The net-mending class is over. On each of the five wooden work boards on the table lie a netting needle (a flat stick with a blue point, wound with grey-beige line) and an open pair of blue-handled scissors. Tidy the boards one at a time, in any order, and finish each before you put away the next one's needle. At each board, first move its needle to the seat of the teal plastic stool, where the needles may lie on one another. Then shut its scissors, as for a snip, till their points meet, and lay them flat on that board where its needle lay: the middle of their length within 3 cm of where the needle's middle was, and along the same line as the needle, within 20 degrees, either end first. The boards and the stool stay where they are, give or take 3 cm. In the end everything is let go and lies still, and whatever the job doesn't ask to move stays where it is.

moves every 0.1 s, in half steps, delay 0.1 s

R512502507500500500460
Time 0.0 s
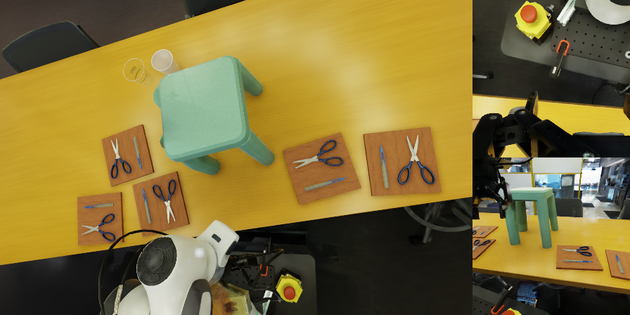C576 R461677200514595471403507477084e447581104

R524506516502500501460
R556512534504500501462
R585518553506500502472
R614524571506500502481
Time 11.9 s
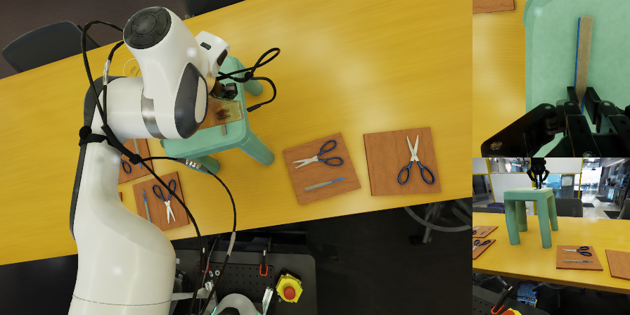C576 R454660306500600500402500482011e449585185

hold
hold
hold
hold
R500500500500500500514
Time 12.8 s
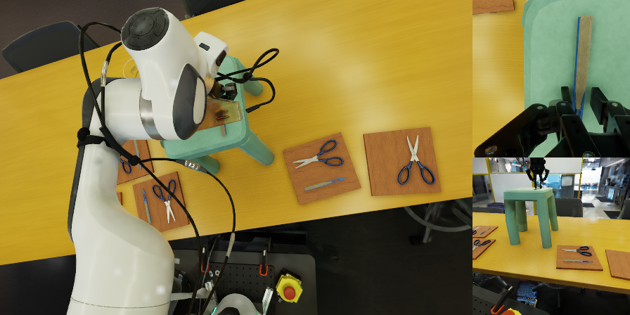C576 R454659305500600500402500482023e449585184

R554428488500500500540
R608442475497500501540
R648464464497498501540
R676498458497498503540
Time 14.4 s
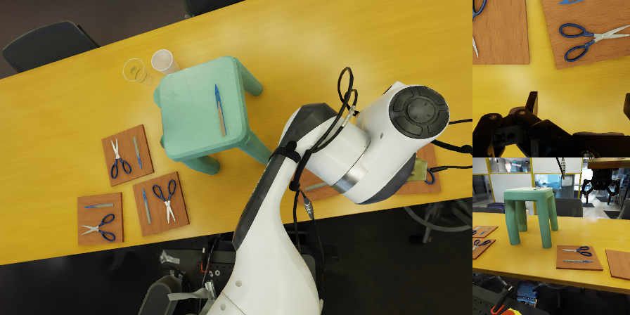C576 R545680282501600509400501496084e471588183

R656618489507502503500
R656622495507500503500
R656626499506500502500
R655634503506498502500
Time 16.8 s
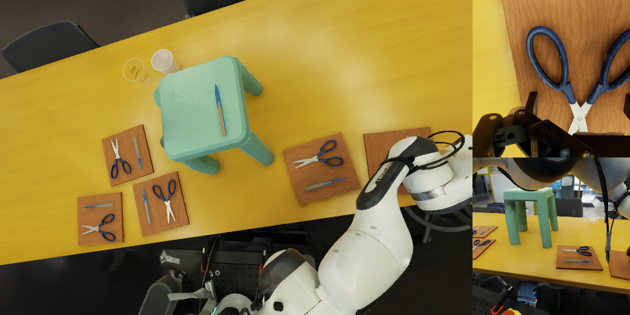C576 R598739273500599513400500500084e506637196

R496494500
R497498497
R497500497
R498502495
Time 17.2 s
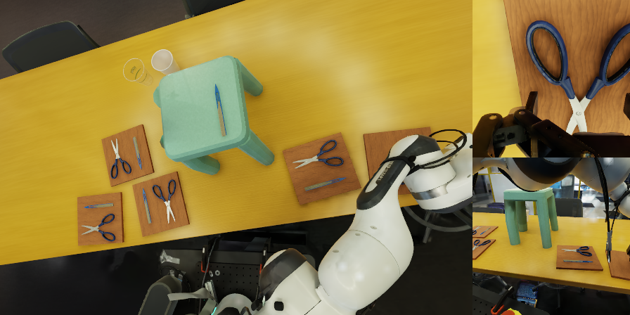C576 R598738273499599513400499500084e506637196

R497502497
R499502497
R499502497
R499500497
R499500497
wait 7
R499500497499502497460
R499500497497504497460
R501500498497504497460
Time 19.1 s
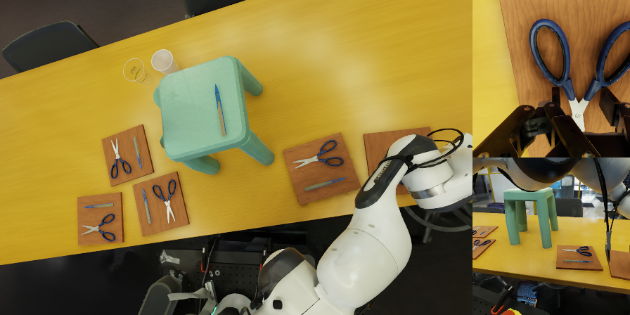C576 R598739273500599513400500501032e506637196

R501502498500502500469
R501504498500500500475
R501504498500500500475
R499492497500500500475
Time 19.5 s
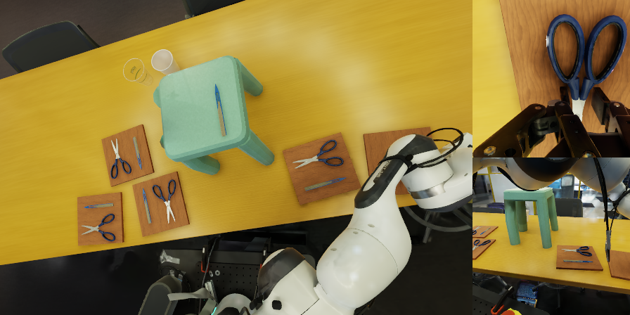C576 R598739273500599512400500502026e505636196

R497482497
R477470493
R458458493500498500490
R423458490500492500490
R395462484500486500490
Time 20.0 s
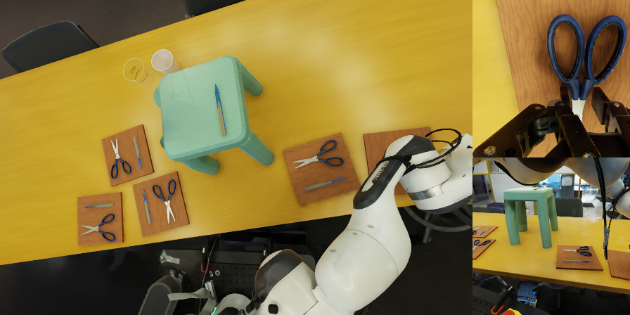C576 R595736272501599512400501502026e503630196

R386480478499484502490
R386494474501484503490
R409508474501486503490
R433514479504490501490
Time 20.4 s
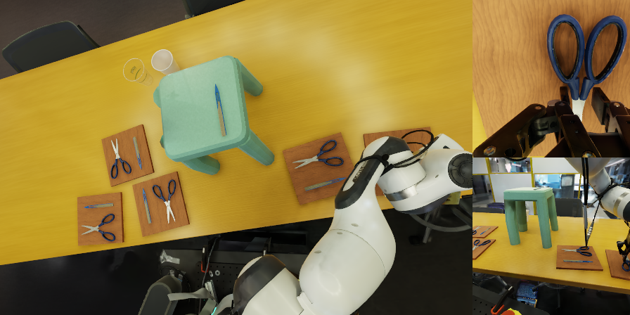C576 R580736270501599511400501497026e496619197

R458514486504492501490
R478510496504492501490
R490500503504494501490
R493498506504494501490
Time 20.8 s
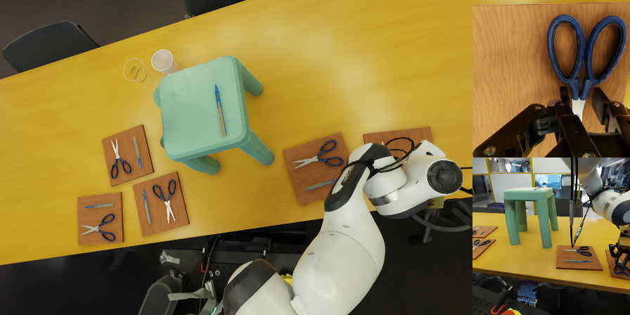C576 R575738268501599510400501496026e494615196

R495498507504494501490
R496498509504494501490
R496498509504494501490
R496498509504494501490
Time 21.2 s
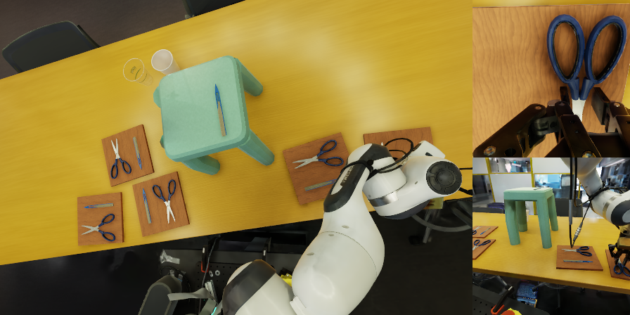C576 R575738268501599510400501496026e494615196

R496498509504494501490
R499498508
R500498506
R502498505
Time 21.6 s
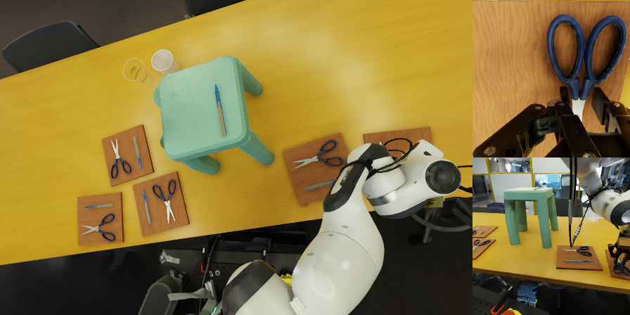C576 R574738268500599511400501493026e494615196

R503498503
R503498503
R503498503
R503498503
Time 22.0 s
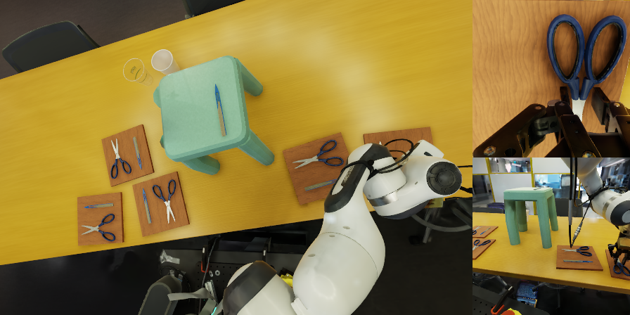C576 R574738268500599512400500493026e494615196

R503498503
R503498503
R504498501
R504498501
R504498501
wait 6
R501502498499500502517
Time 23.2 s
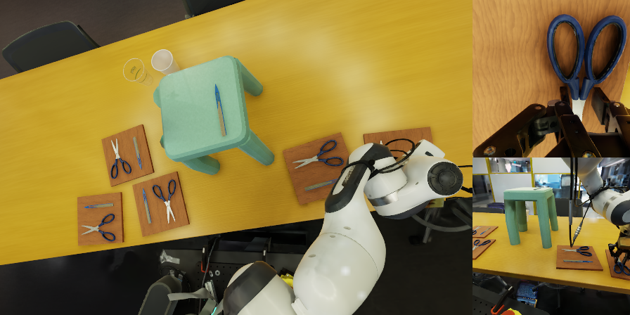C576 R575738269500599512400501493026e494615196

R501500498499500502517
R500500500499500502517
R498500499499500502509
R496498499
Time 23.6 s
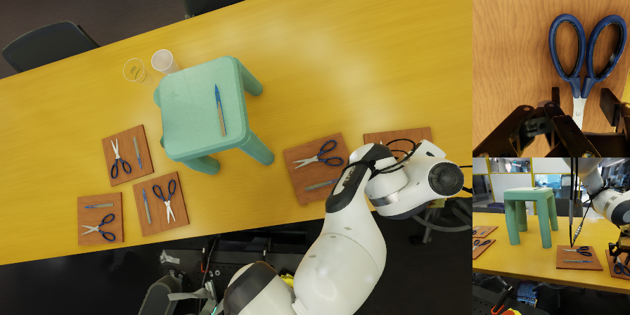C576 R575738269500599513400501493043e494615195

R496494499
R496480499
R496466499
R481452493496496500529
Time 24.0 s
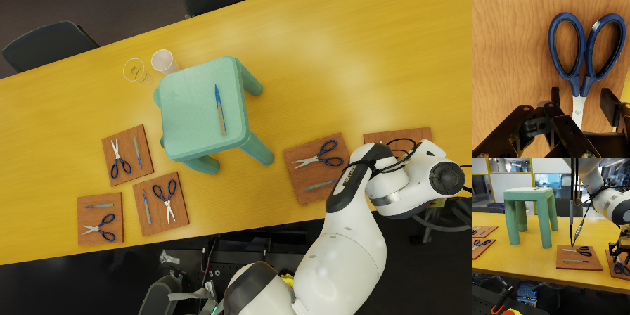C576 R575737269500599513400501493043e494614195

R469442486494492500529
R441446475490466498525
R415456464488442498516
R391470454487410495507
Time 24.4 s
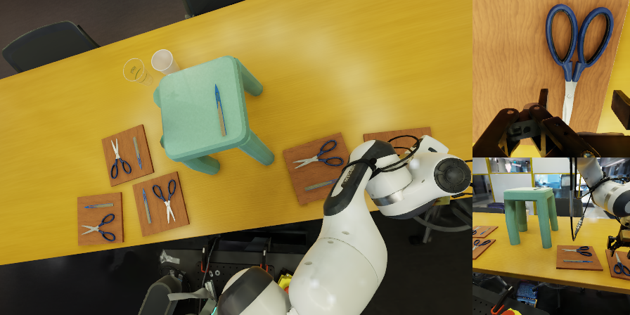C576 R571730269498599511402500481072e491609193

R376478449489388494500
R371484447489374494500
R371488445492368493500
R379490446495366492500
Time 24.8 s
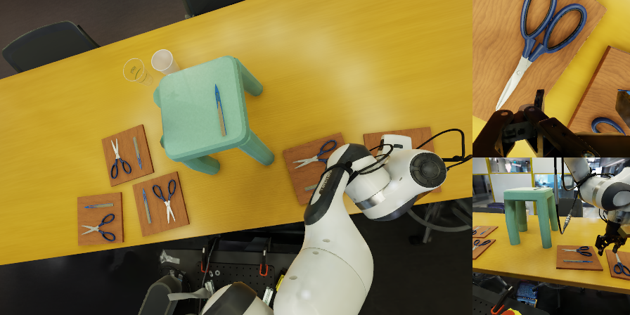C576 R554728265495600504430499429072e487601189

R388492447497366490500
R398496448500364489500
R404498453502364488500
R414504455504390491500
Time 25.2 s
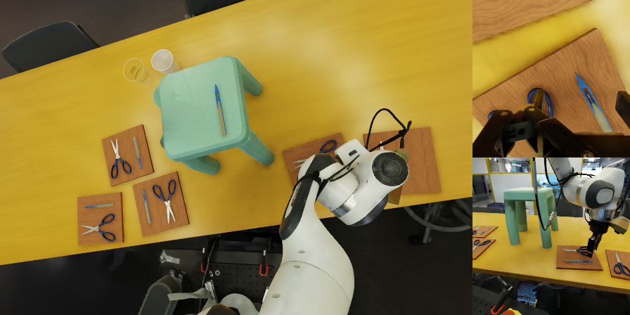C576 R539729261497600500491499400072e483594185

R422510458503416493500
R437518463503448493500
R452526469502472494500
R468532477502486494500
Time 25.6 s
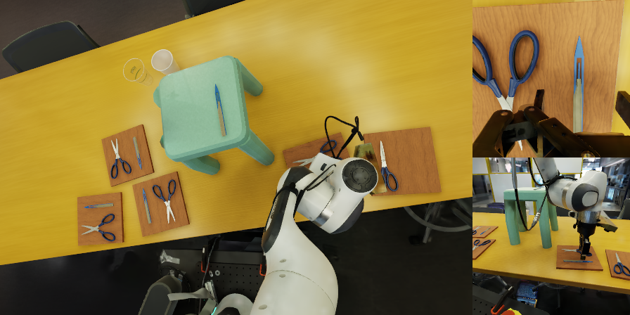C576 R529732257498600500525500403072e480591182

R483534483502492494500
R493532489502496494500
R496532494
R499528497
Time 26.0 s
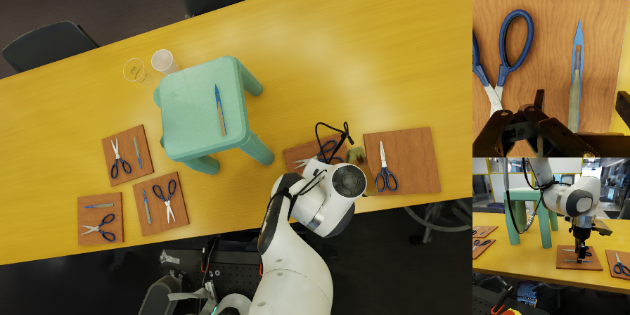C576 R526735255499600500527500404072e480591182

R500526500
R500518500
R502514501
R502510501
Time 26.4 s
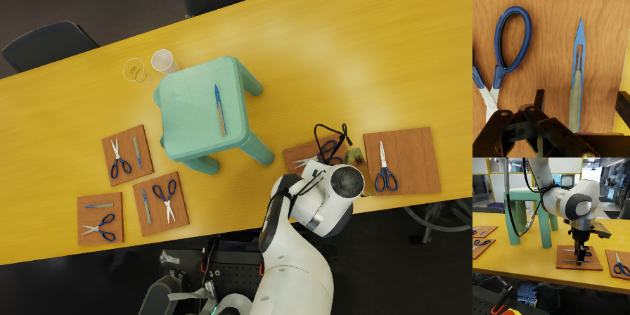C576 R526737255499600500527500404072e481592183

R502508501
R502508501
R502508501
R501508498
R499506497
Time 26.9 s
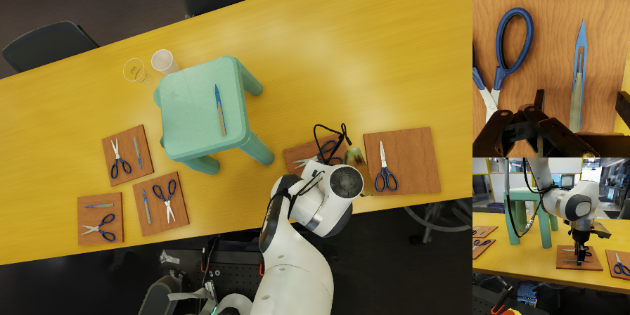C576 R527738255500600500529500404072e481592183

hold
hold
hold
hold
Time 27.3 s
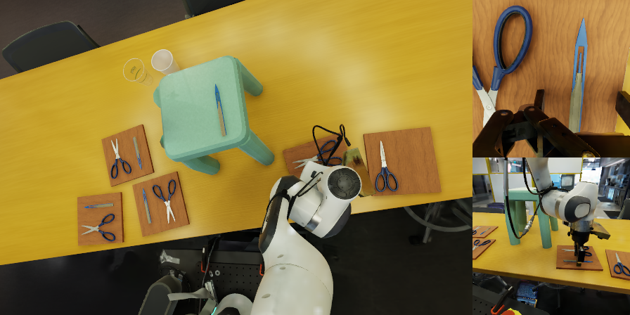C576 R526739255501600501528500404072e481593183

hold
R503500503500502500460
R506500507500502500460
R506500507500502500460
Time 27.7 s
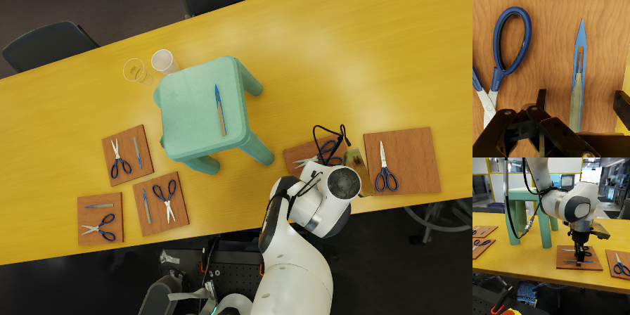C576 R526739255501600501527500404058e481593183

R506502507499502502460
R506502507499500502460
R506502507499500502462
R503502508499500502472
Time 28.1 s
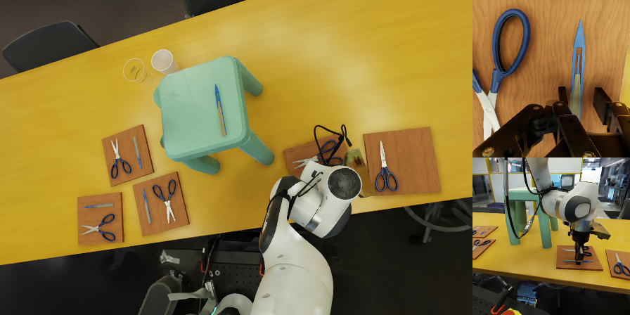C576 R527739255501600501527500404019e481593183

R502504507499500502481
R500504506499500502489
R500504504499500502489
R499486504499500502489
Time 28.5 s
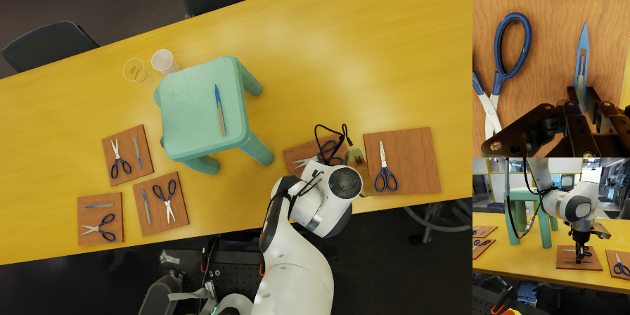C576 R527738255501600501527500404011e481593184

R497470501
R496432500
R494396500499502502490
R487346499499512502490
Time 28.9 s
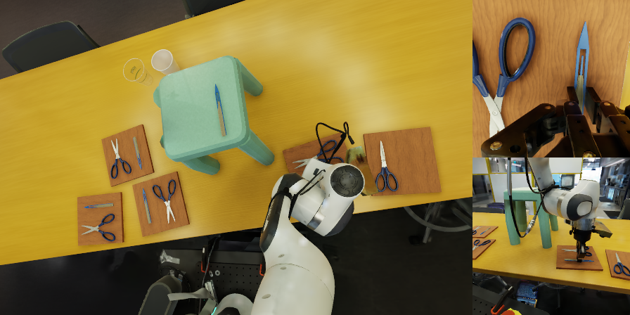C576 R529735256501600500527500404011e480591182

R480310497501522503490
R468288499501536503490
R458282499501546503490
R445288503501560503490
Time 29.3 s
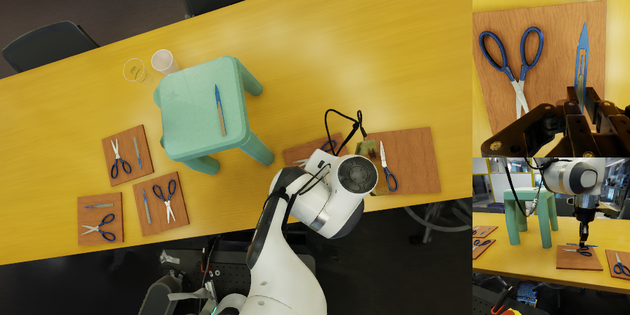C576 R528708259501600500513500401011e472583173

R437298508501568503490
R423310518499578502490
R413320527499584502490
R397336540501590503490
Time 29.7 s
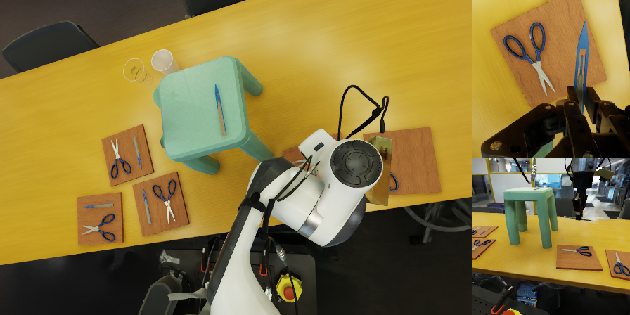C576 R519679263502600500476500403011e462577164

R385348550501592503490
R370368560501594503490
R361384567501594503490
R351408576500590504490
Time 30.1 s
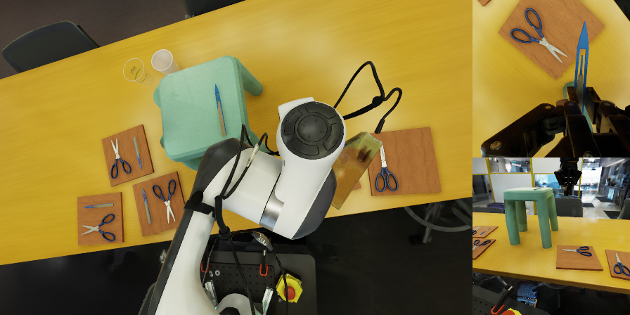C576 R501659272502600500434502425011e457575161

R347424581499586504490
R345444587499580504490
R347462594497574503490
R352480596497562501490
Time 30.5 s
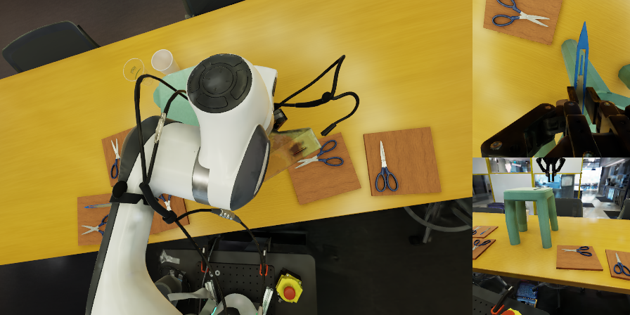C576 R476648285500600501409501458011e454576166

R359492596496550500490
R375506587496536499490
R389514580496526499490
R418530565498516499490
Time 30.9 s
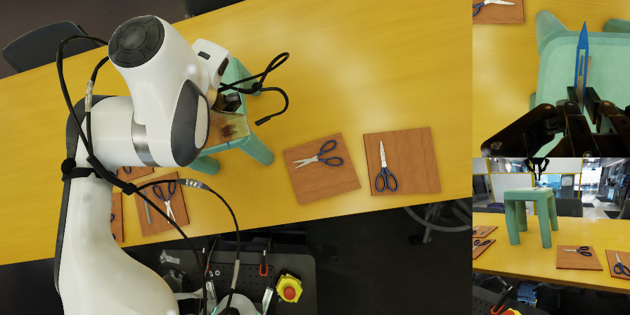C576 R454649298500600501402500478011e453580176

R438542551498510499490
R469546531
R488544521
R499532513
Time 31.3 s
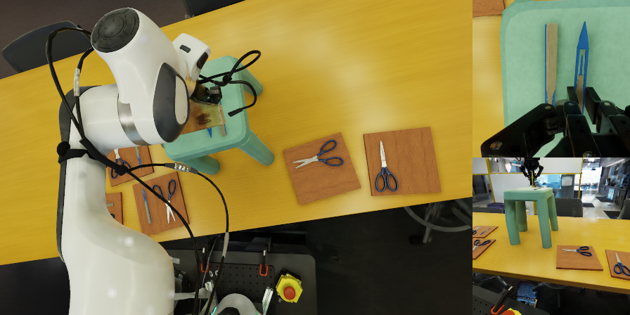C576 R446656303500600498402499482011e453584183

R503522508
R503510503
R503504499
R503500499
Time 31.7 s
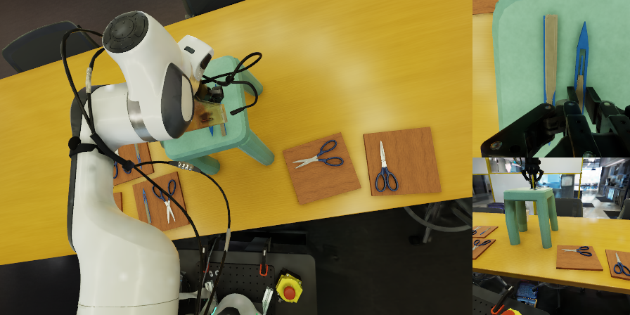C576 R446659304499600498402499483011e453585185

R503500497
R503500497
R503500497
R501498496
R502498494
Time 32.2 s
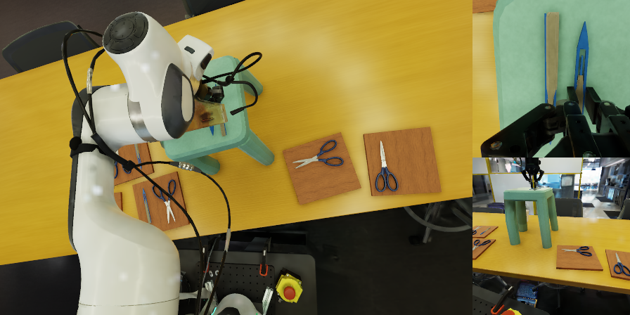C576 R446660305500600499402500483011e453585184

R500498494
R503498493
R503498493
R502498494497500501514
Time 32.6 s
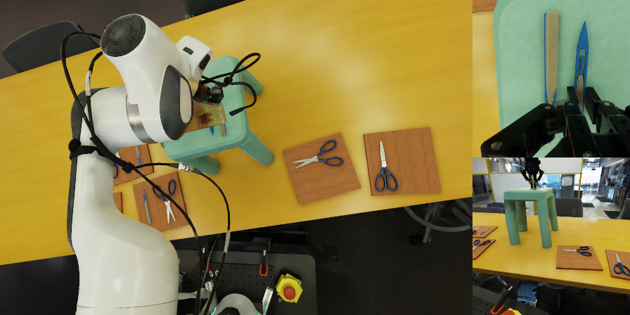C576 R446660304501600500402501483011e453584184

R501498496499500502512
R501482498499500502511
R500468500
R525448490499498502540
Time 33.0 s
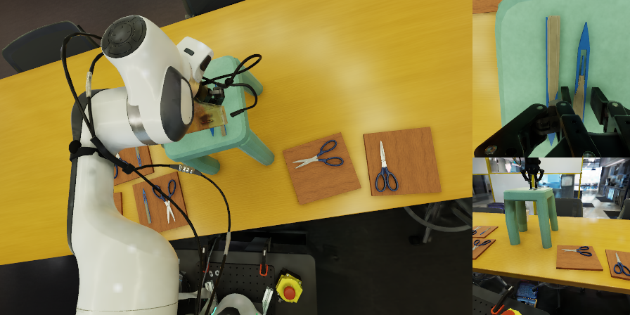C576 R447659304501600500401501483023e453584183

R549430482497496501540
R597432464497484501540
R634440452499472504540
R661466443500456504540
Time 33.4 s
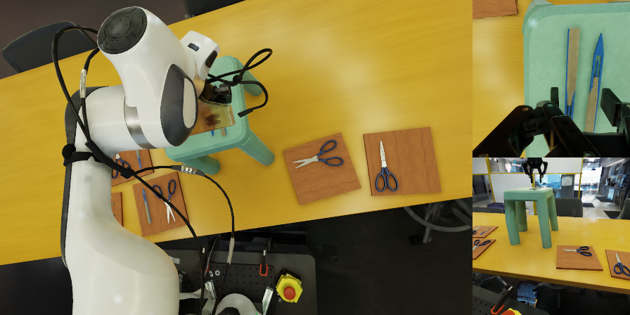C576 R458650301503600502402503480053e454582179

R670490436500444506531
R667520433502430507522
R659540436505420508513
R648564443508410512500
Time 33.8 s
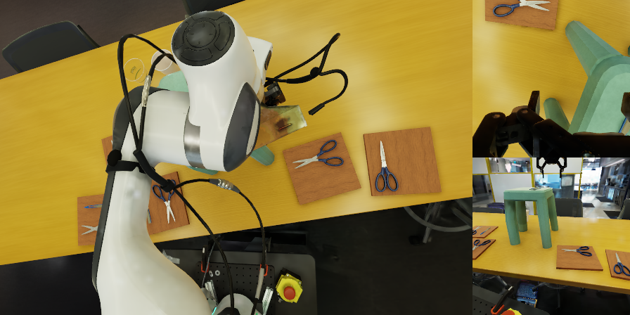C576 R486650291501600502412502452084e459579173

R642582447510404512500
R628604455510398514500
R617620461510396514500
R597640475510396514500
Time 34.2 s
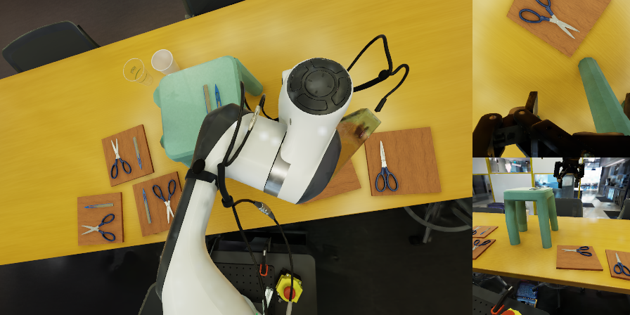C576 R508664281494600503444499417084e464580171

R584658487507398515500
R565672497508402514500
R553682507506408513500
R536686513505418510500
